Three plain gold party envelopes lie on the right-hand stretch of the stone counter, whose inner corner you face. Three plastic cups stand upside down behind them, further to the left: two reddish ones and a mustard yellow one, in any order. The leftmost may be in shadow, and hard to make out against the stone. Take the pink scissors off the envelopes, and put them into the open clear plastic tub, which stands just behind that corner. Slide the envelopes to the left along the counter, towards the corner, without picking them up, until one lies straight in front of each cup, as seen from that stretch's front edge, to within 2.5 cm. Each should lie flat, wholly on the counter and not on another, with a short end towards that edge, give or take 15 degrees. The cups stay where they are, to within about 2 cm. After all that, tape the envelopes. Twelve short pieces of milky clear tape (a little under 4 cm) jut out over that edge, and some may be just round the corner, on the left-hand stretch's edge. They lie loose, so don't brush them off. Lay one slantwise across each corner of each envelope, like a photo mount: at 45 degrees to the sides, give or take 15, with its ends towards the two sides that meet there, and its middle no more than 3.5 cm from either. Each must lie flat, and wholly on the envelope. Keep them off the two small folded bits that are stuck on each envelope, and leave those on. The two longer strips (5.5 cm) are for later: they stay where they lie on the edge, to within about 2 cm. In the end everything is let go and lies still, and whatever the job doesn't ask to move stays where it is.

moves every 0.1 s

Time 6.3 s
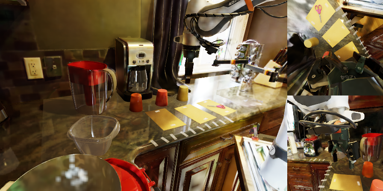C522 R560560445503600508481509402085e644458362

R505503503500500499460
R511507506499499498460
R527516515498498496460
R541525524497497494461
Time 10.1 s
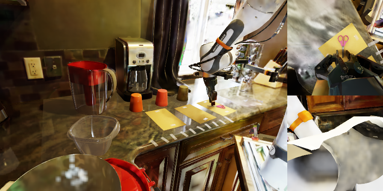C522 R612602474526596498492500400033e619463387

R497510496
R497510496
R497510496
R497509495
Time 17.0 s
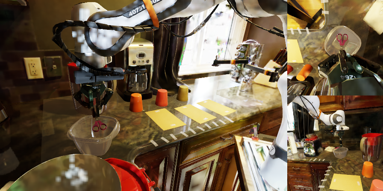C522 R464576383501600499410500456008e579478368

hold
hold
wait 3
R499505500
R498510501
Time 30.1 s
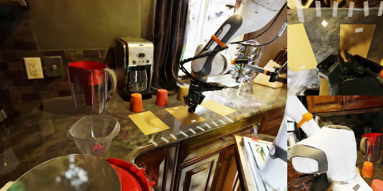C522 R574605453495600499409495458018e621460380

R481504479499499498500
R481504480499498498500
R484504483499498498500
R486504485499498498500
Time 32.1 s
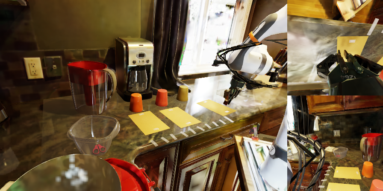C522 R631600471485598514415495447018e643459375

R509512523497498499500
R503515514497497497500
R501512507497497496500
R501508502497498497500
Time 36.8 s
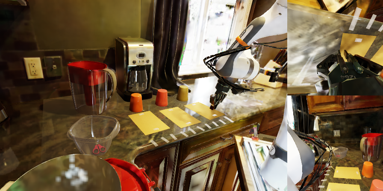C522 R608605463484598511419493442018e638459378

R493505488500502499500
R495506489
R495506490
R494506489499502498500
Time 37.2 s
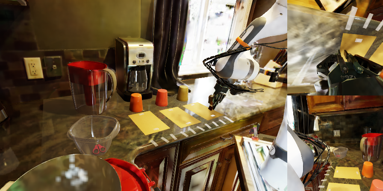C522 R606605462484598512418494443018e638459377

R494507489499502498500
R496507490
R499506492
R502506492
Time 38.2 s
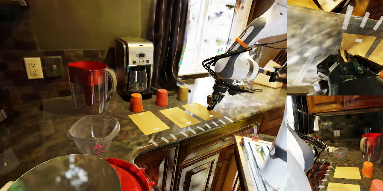C522 R604605461485598512418494444018e637459377

hold
hold
hold
hold
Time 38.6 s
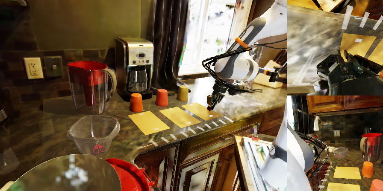C522 R604605461484598512417494444018e637459377

hold
hold
hold
hold
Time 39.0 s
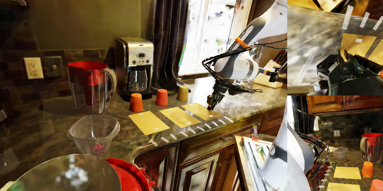C522 R604605461484598512418494444018e637459377

R500494500500500500513
R500488500500500500513
R501482492498501498511
R502477484495503497500
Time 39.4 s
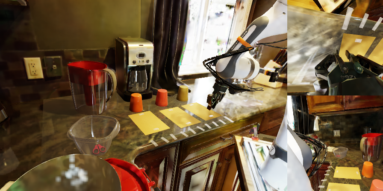C522 R604603460486598511418495443032e639459374

R504480462490508493500
R507485443486511490500
R510491429484514487500
R512495423483515485500
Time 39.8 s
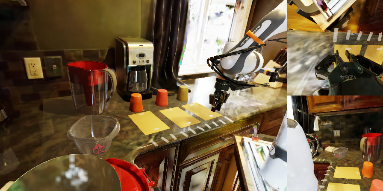C522 R605600445496600497413495452032e644458365

R511502437487512487500
R510507453491510490500
R509507474496507493500
R508506487498504495500
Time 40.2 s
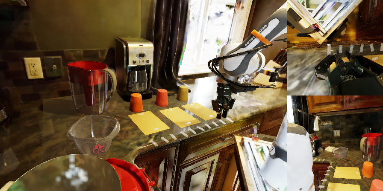C522 R606602431503599487409497459032e645459360

R507503495500503496500
R506503498500502496500
R506505499500502496500
R506507500500501497500
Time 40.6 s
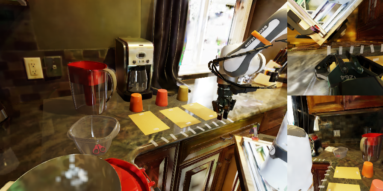C522 R607602430503599486408497460032e645458360

R505508500500501497500
R505509501501501497500
R504508502501501497500
R504508502501501497500
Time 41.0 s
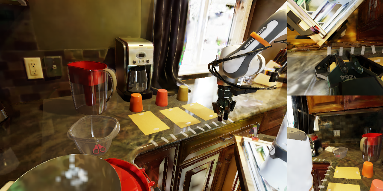C522 R607604429504599485408498460032e644458361

R503507503501501498500
R503507503
R502505503
R502505502
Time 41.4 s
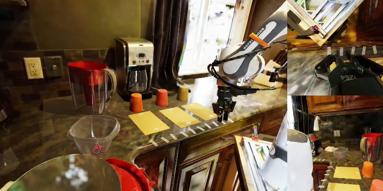C522 R607605429504599485408498460032e644458362

R502504502
R502504502
R502503502
R502502501
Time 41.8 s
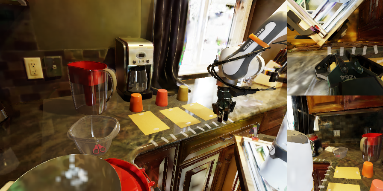C522 R608605430505599486408499461032e643458363

R502502501
R501502500
R501502500
R501502500
R501500500
R501498500
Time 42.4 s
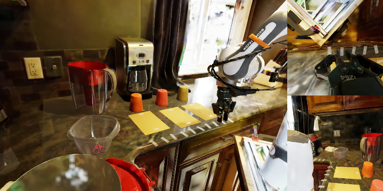C522 R608605430505599486408499461032e643458363

R501499500500500499469
R501499500500500499469
R501492500500500500472
R502483498500501500482
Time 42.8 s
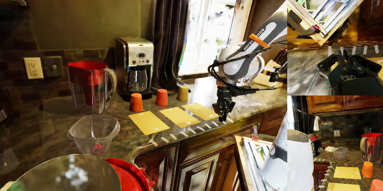C522 R608605430506599487408500461013e644458362

R501475501500504500488
R501466504501506500488
R501470514502514500488
R500477522504521500490
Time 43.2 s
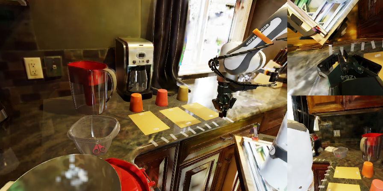C522 R608600432504599487406500466013e646459359

R500485529505529500490
R499491534505535500490
R496496536505535500490
R496500536505533500490
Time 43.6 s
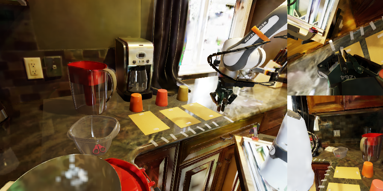C522 R608597441500600493400500497013e645459359

R496506528503526500490
R496511521502519500490
R496512513500512500490
R497512507499507500490
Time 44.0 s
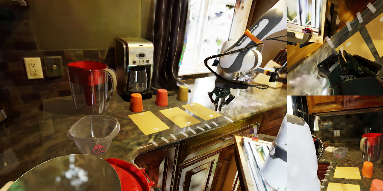C522 R608600448499600497402500520013e640458365

R497509505499503500490
R496507504
R496504503
R495501503
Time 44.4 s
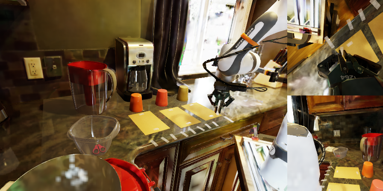C522 R608602448500600497402501521013e638458368

R495499502
R495498502
R494497502
R494497502
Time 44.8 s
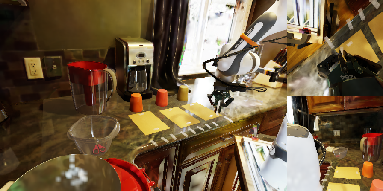C522 R608603449500600497402500522013e637458369

R496498502
R498499501
hold
R502500499
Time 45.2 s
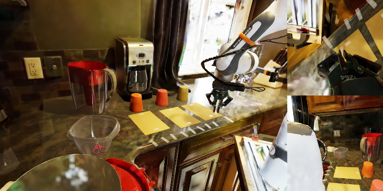C522 R607602449499600497403500522013e637458369

R503499499
R502499499
R501499499
hold
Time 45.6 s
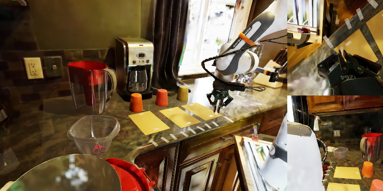C522 R607602449499600497402500522013e636458369

hold
hold
R500499499500500500519
R500499499500501500519
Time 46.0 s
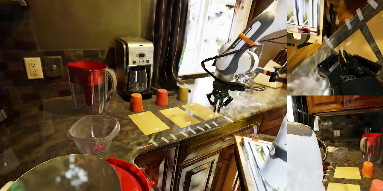C522 R607602449499600496402500522013e636458369

R500498499500501500519
R500498500500501500510
R500492500
R500486500
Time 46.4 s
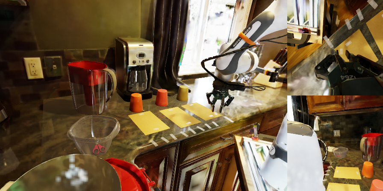C522 R607602449500600496402500522032e636458369

R497485493500497500500
R494487487499493500500
R488491468497483500500
R483495453495473500500
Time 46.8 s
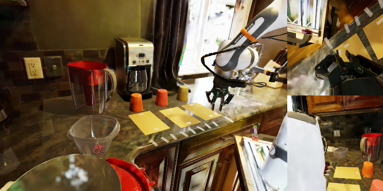C522 R606599447500600493401501517032e638458366

R478499440494467500500
R476501435494464500500
R481507446495470501500
R487513459497477501500
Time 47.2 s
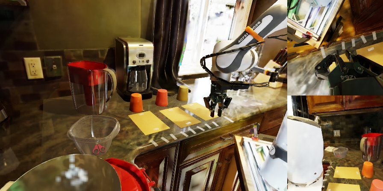C522 R598599430503599486401501484032e642458361

R495515476499486501500
R499515487500492501500
R499512496502496501500
R499512499502498501500
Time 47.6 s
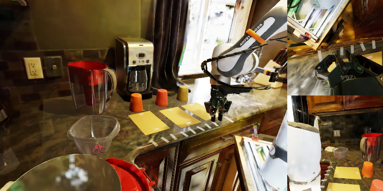C522 R597602424505599484403500474032e643458361

R499511501
R499510501
R499510501
R498509501
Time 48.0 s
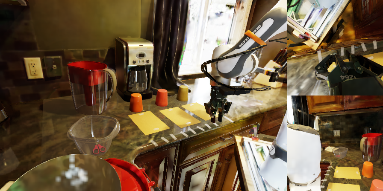C522 R597603424505599484403501474032e642458361

R498508501
R498507501
R498507501
R498506501
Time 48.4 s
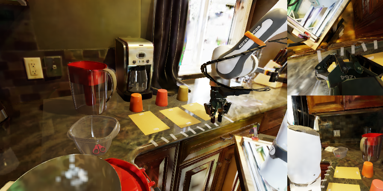C522 R597604424505599484404501474032e642458362

R499506500
R500504500
R501502500
hold
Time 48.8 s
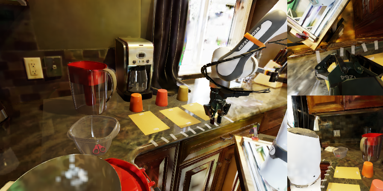C522 R596605424504599485404500473032e641458363

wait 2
R501498500
R501496499
R501497499500499500469
R500498499500499500469
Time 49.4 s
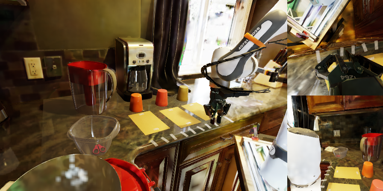C522 R596605424504599485404500473029e641458363

R501491499500500500471
R501483498500500500481
R500475499500496499488
R499468501500493499488
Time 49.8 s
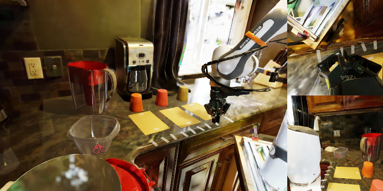C522 R596604424504599485404500472013e642458362

R496472507500484500488
R493478512500476500490
R491486517500467499490
R490491520500462498490
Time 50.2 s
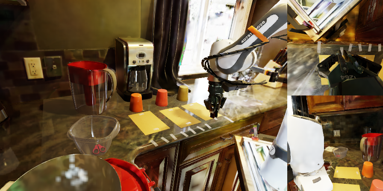C522 R594598427505599488412499452013e645458360

R490494524499459497490
R490497526499457497490
R490499527499459496490
R491500526499463497490
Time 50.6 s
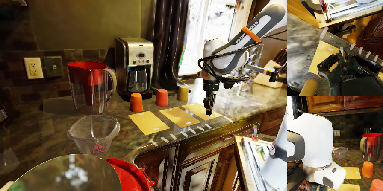C522 R591597433510599492440499420013e642458365

R493504521500472497490
R494508517500479498490
R497510512500488498490
R498510509500493498490
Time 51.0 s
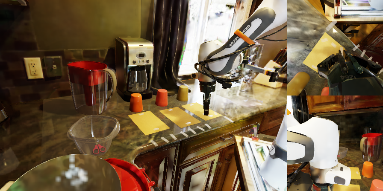C522 R589600437513599494463499407013e636458370

R499508508500497499490
R499507507
R499503506
R498500505
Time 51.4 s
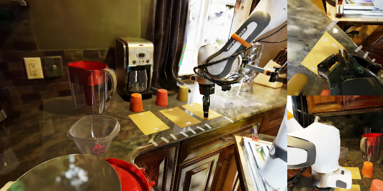C522 R589603438514599494464499407013e633458372

R497498504
R497497504
R497497504
R498497503
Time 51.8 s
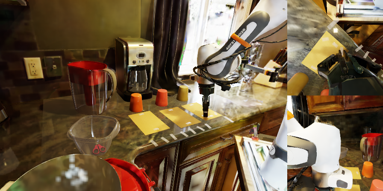C522 R589603439514599494465500406013e633458372

R499498502
hold
hold
hold
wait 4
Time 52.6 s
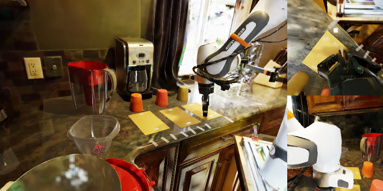C522 R589602439514599494464500407013e633458372

hold
hold
R500499499500500500519
R500499499500500500519
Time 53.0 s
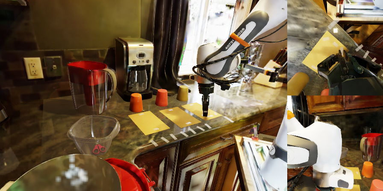C522 R589602439514599494464500407013e633458372

R499499499500500500519
R499499500501500500510
R499493500
R500487500
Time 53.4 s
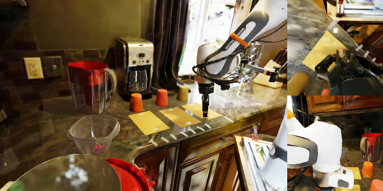C522 R589602439515599494464500407032e633458372

R499485496501504500500
R499485492501508500500
R498488482501520501500
R497492473502530501500
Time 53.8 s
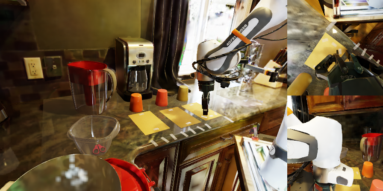C522 R588599437514599492455500411032e636458370

R496495463502541501500
R497497455502548501500
R499499455502549501500
R500500458503547501500
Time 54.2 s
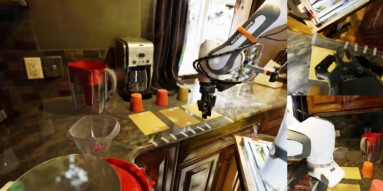C522 R586599428511599488424500435032e639458366

R502506467503537501500
R502512476503527502500
R502514487503517502500
R503515494503510502500
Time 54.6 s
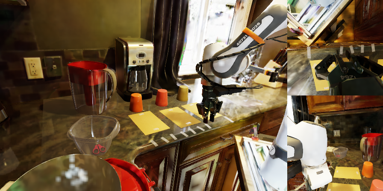C522 R585601419506599486408500461032e642458363

R502512498503506501500
R502511500503504501500
R502510501502503500500
R502509501502503500500
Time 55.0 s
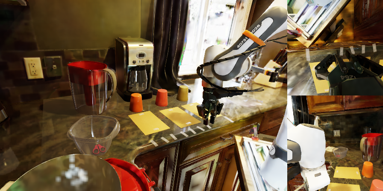C522 R586603419505599486407500463032e641458363

R501508501502503500500
R501508501502503500500
R501507501502503500500
R501506501502503500500
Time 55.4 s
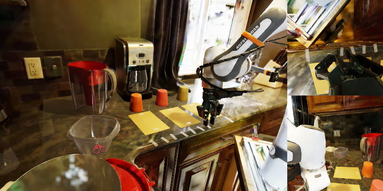C522 R586604419506599486407500464032e640458364

R501505501502502500500
R501505501502502501500
R501504501
R502503500
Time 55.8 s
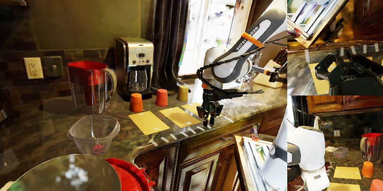C522 R586605419505599487406500465032e639458364

hold
hold
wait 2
R500498500
R501496499
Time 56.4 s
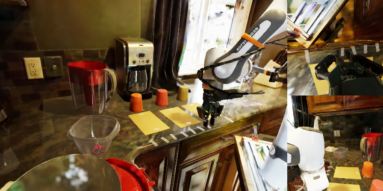C522 R586605419505599487406500465032e639458364

R501497499500500500469
R501498499500500500469
R500491498500500500472
R500486498500500500481
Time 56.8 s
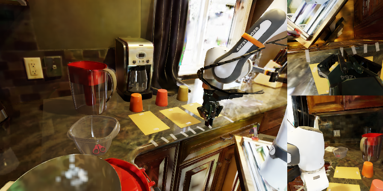C522 R586605419504599488406500466013e639458364

R501478505500497500488
R503471512500493499488
R505474535500484499488
R506480555500476499490
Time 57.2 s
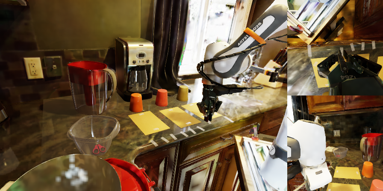C522 R585599424504599489409499459013e641458362

R509489576499468498490
R512496592499463497490
R514502602499459495490
R513505606499457494490
